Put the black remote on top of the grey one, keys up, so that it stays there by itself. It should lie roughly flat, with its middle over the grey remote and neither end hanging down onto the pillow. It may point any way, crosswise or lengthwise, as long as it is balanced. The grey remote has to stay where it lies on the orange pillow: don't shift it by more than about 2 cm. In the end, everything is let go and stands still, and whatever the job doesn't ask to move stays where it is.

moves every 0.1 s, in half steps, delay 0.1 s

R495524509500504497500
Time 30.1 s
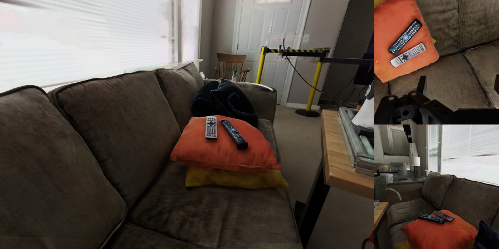C523 R566461402472595491451477416084e696405362

R489546517500508497500
R483572525500514494500
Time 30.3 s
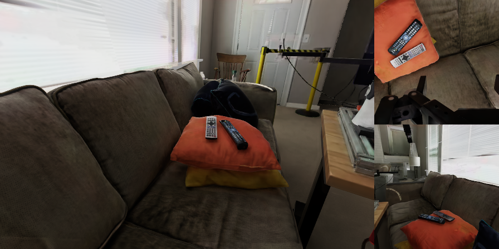C523 R566462402472596490451477416084e696405362

R477588534500518494500
R475596539501520493500
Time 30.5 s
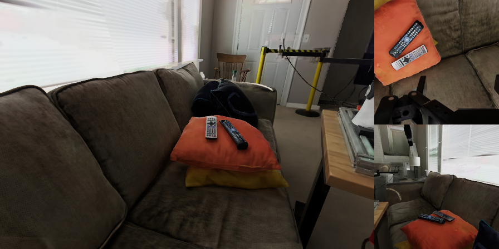C523 R565467403473596490449477417084e694404363

R479570532501516496500
R479570532503520494500
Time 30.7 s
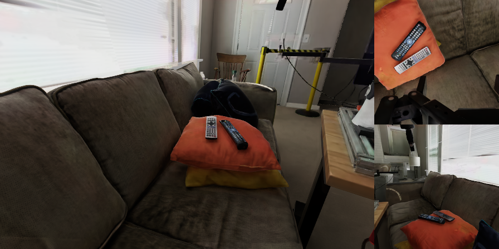C523 R563476405475596491445478419084e690402364

R477572534503522494500
R477584536501526493500
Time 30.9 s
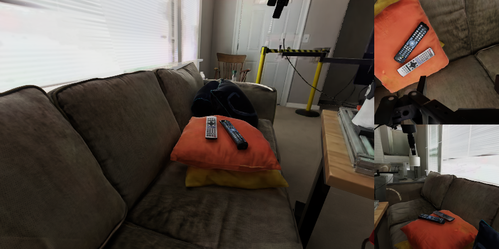C523 R562480407476597492441479422084e687400365

R481568529501520496500
R480572531501522493500
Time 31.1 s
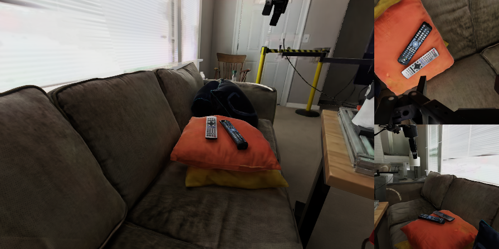C523 R561486409478597494437481425084e684398365

R479576532501524493500
R476586535501528493500
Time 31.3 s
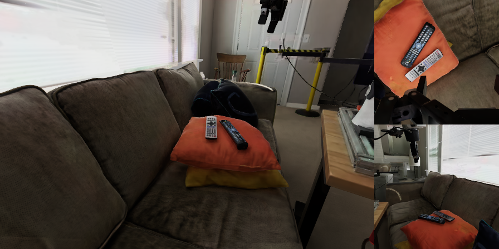C523 R560490410479598494434481427084e681397366

R481570529501522493500
R481576529501524493500
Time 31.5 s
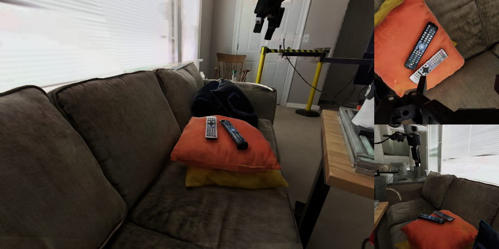C523 R559497413481598496429483432084e675395368

R479578532501526493500
R477588534501528493500
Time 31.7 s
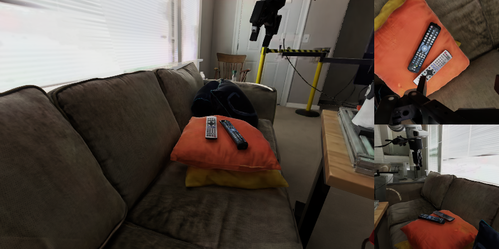C523 R558501414482598496426484434084e671394369

R481572529501522493500
R481576529500522492500
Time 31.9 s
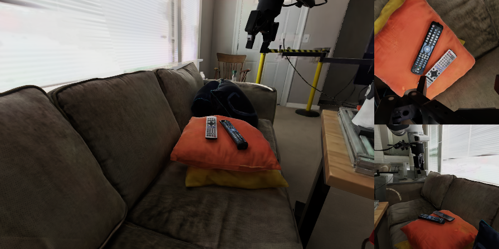C523 R557508416484599497421485440084e665393371

R480580531502524491500
R476588535504528490500
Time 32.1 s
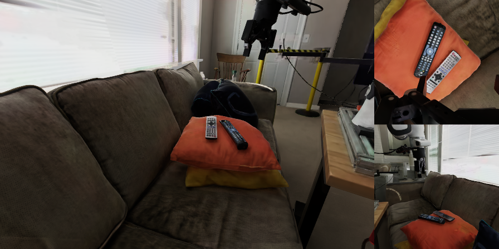C523 R557513417486599497418487444084e660392374

R477570531502522491500
R476574529500522492500
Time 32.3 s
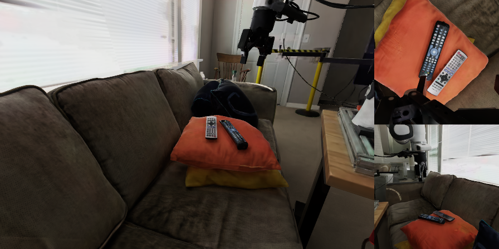C523 R556520418489599499415490449084e654391377

R473576532500522492500
R472586534501526493500
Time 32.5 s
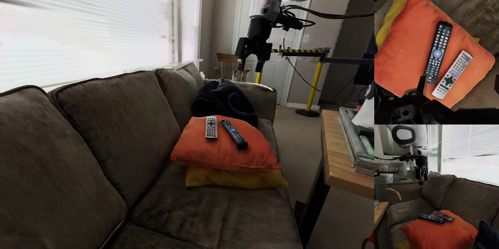C523 R556525420491600499412491453084e649391380

R473570527501520493500
R471578525500520494500
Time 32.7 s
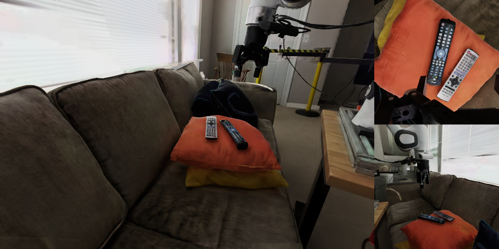C523 R555529421492600499410493457084e644392383

R471582525500520494500
R471590528500522494500
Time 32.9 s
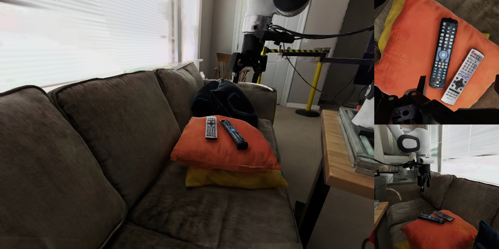C523 R554536423495600500408495462084e638393388

R476574524500518494500
R474578522500518494500
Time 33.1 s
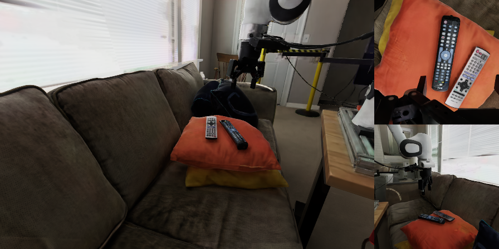C523 R553542423497600500406497466084e633395392

R474584525501518496500
R476588527501518496500
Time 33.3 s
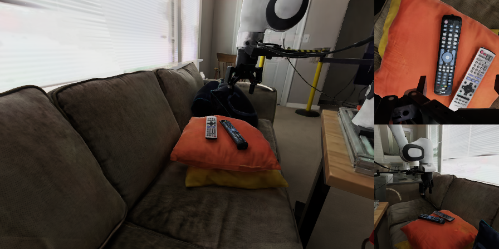C523 R553547425498600500405499470084e628397397

R478576521500516497500
R479572514499512499500
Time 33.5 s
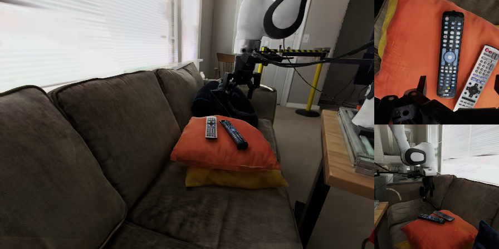C523 R552553426500600500404500473084e623400400

R479562511500508500500
R481554509
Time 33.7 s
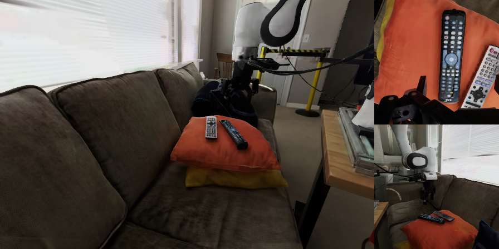C523 R552557426500600499403500475084e620402403

R483546509
R483538509
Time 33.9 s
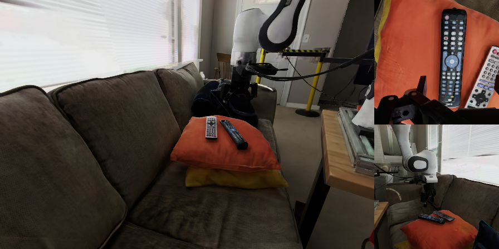C523 R551561426501600499403500476084e616404405

R485530511
R486526509
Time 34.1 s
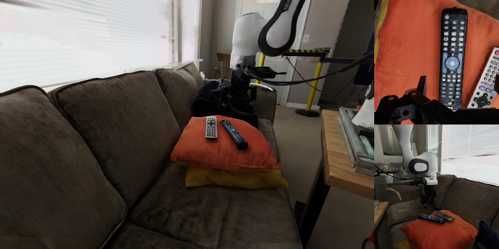C523 R551563426501600499403501476084e615406406

R486522509
R488522508
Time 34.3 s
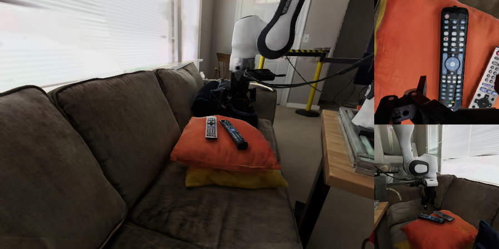C523 R551565427501600499403501476084e613407407

R488522508
R489518509
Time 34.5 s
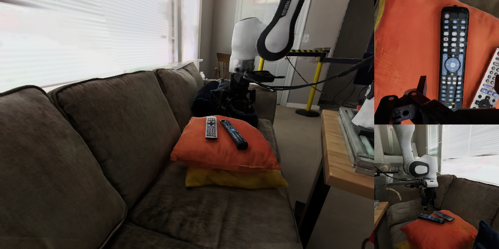C523 R551567427501600499403501476084e612408407

R489512509
R489506509
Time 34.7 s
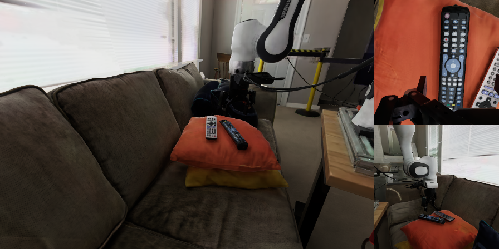C523 R551567427501600499403501476084e611408407

R489504509
R490502507
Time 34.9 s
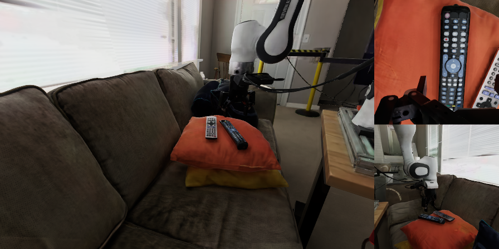C523 R551568427501600499403500476084e611409408

R492502506
R494502503
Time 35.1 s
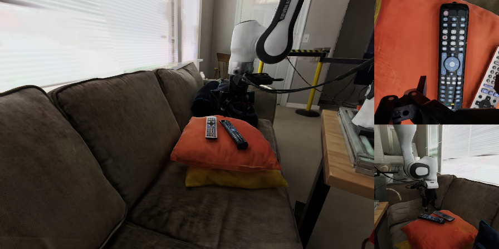C523 R550568428500600500403500476084e611409408

hold
hold
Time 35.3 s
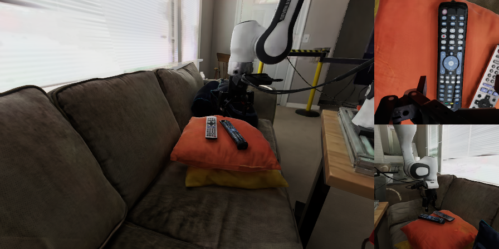C523 R550568428500600500403500477084e610409408

hold
hold
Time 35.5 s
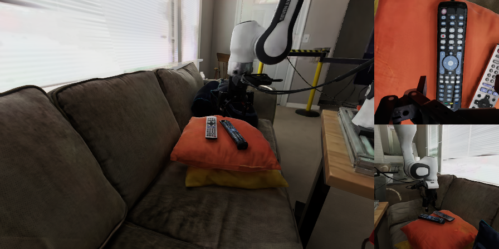C523 R549568428500600500403500477084e610409408

hold
R503520500500502500500
R504542498
R504568498
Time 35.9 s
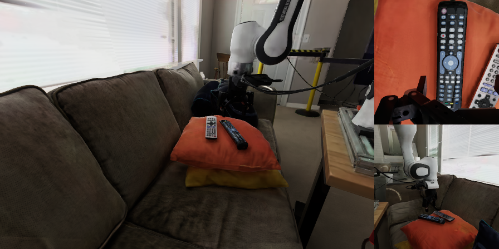C523 R550569428500600500403500477084e610410408

R503586497
R500584500
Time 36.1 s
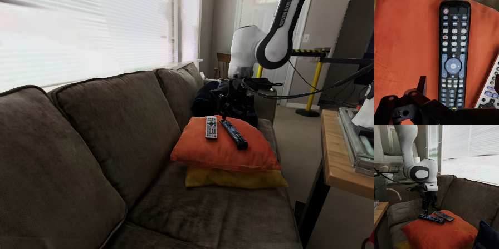C523 R550573428500600500403500478084e607412409

R497572500
R494556503
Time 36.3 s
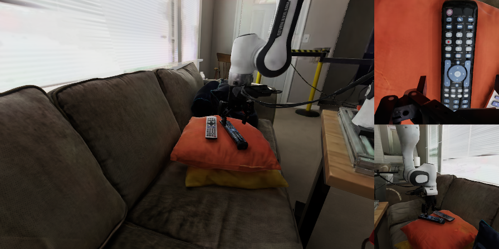C523 R551581427500600500403500478084e602417411

R493542502
R494524503
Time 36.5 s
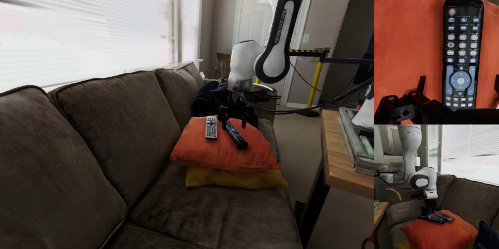C523 R551585428500600500403500478084e599420411

R496512502
R496504502
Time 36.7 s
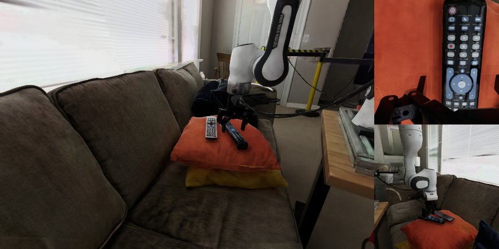C523 R551586428500600500403500478084e598422412

hold
R497498500500500500460
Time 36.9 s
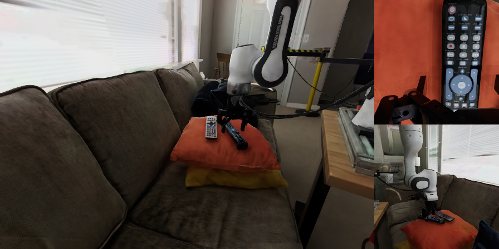C523 R550586428500600500403500478084e598422412

R500498500500500500460
R500498500500500500460
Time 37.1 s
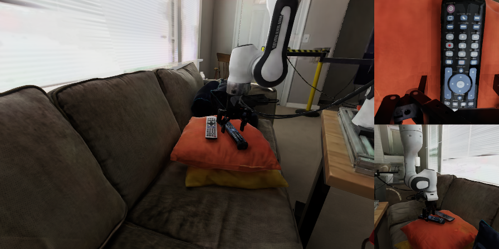C523 R550586428500600500403500478077e598422412

R501498499500500500460
R501498499500500500460
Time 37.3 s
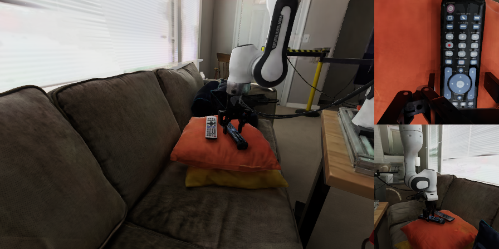C523 R550586428500600500403500478054e598422412

R501498499500500500460
R500472500500500500460
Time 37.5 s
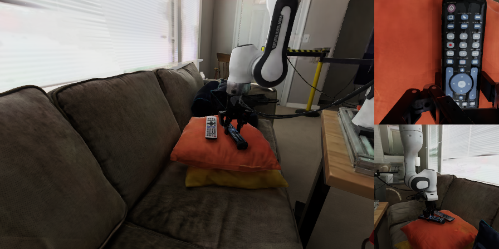C523 R550586428500600500403500478049e598422412

R500448500500500500460
R489406506500506497460
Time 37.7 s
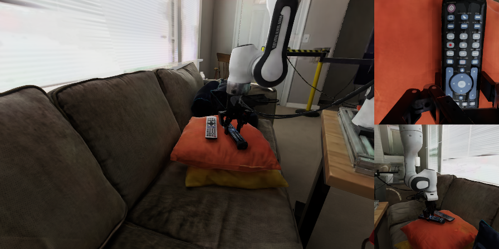C523 R550586428500600500403500478049e598422412

R482368508498510496490
R460354517497524492490
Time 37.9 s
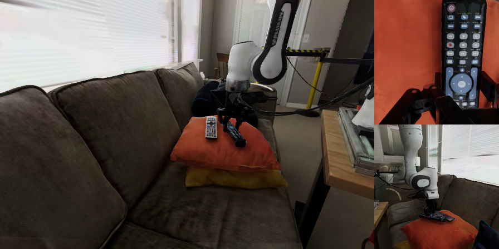C523 R548582429499600501402499478049e600419411

R437356527495534490490
R426406533494538489490
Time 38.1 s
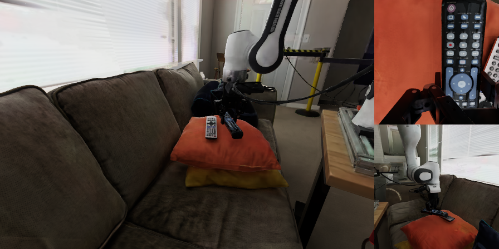C523 R544572431501600501401501484049e604414408

R424462533493536490490
R430506526493534490490
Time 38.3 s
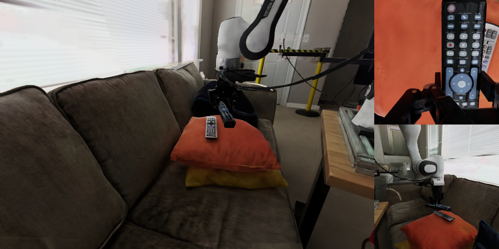C523 R538564434502600501400502493049e607411407

R451526512491524492490
R466546507491518492490
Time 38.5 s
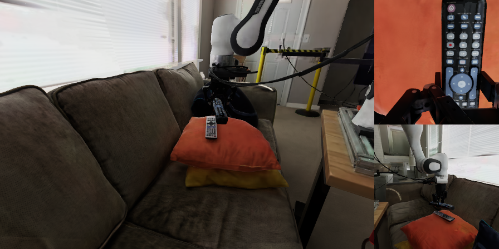C523 R532564437503600500400503502049e605414408

R480550504493512493490
R487548505494510495490
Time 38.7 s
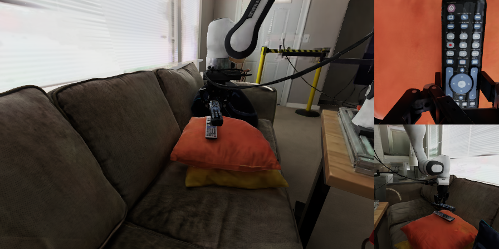C523 R531567438504600499400504505049e602417409

R489540503494510495490
R487532502496508496490
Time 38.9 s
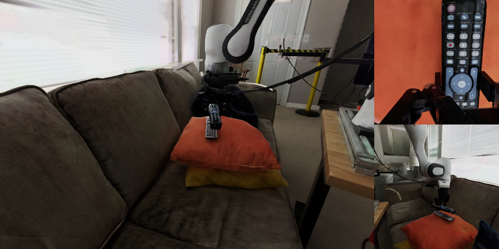C523 R531570438505600499400505507049e600419410

R487524502494508497490
R489520500496506499490
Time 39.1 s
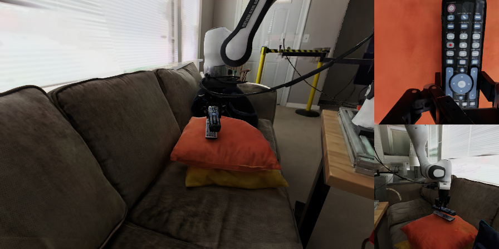C523 R530573439506600499401506508049e598421411

R490518499496506499490
R490518499496506499490
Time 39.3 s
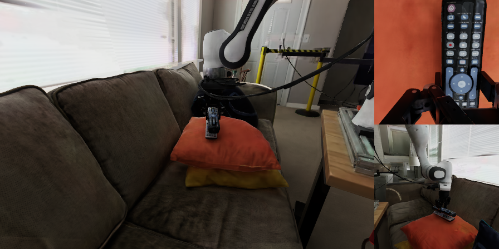C523 R530574439506600499401506509049e598422411

R490518499496506499490
R491512498496504499490
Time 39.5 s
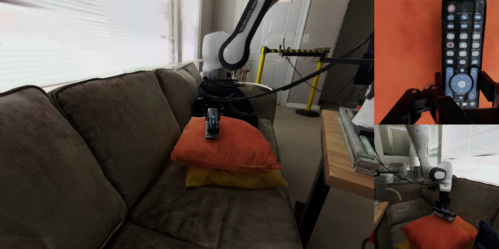C523 R530576439507600498401507510049e597423411

R491506498
R493502496
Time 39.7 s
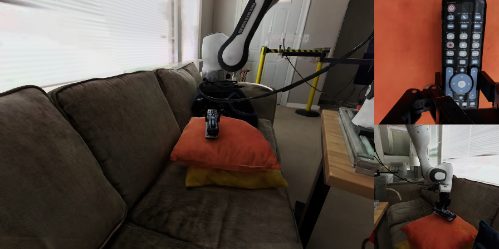C523 R530577440507600498401507510049e596424411

R493498496
R494498495
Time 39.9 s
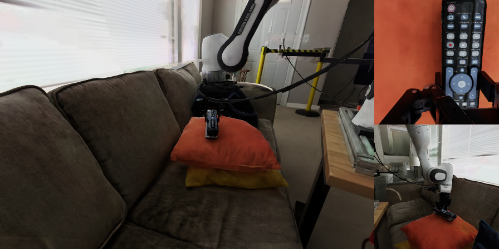C523 R529577440507600498401507510049e596424412

R496498496
R497498494
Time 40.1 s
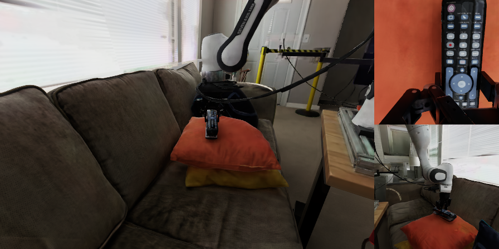C523 R529577439506600498401507512049e596424411

hold
hold
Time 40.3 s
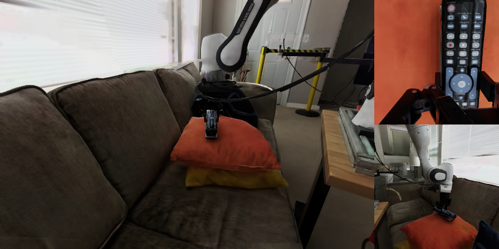C523 R528577439506600497401507512049e596425411

hold
hold
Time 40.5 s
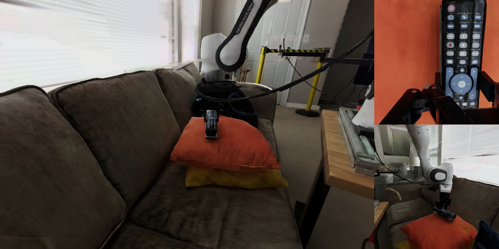C523 R528577439507600497401507513049e596425411

hold
hold
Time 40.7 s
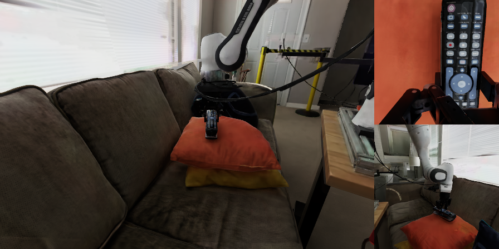C523 R529577439507600497401507512049e596425411

hold
hold
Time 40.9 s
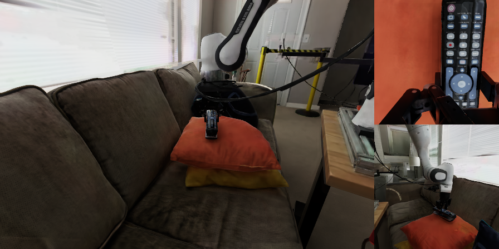C523 R529577439507600496401508511049e596425411

hold
R499506504499502499490
R498514509498504496490
R498516509
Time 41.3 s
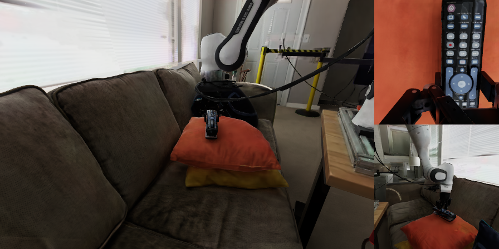C523 R529577439508600496401508512049e595425411

R498518509
R497518506
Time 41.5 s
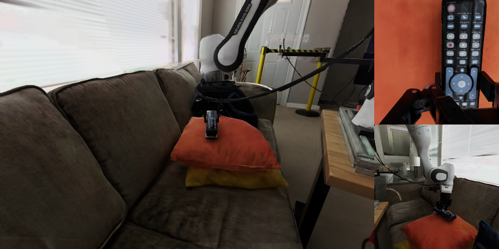C523 R529578440509600496401509512049e595426412

R497516503
R499510501
